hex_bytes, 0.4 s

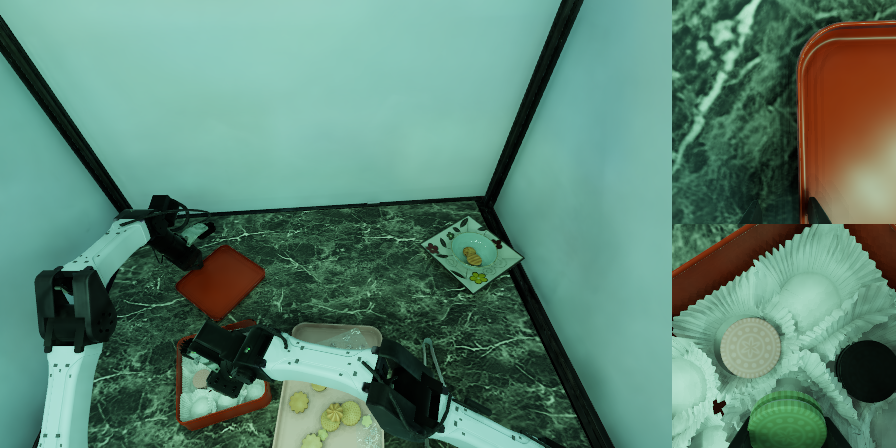R -272 778 266, -49 86 16, 32 0 95, 38. L -428 797 578, 17 96 21, 80 -1 -60, 30. Camera 813, -3 74 67, 100 3 0

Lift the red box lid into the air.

7EC7F980080080080078D8148077DC7EA825805FFF
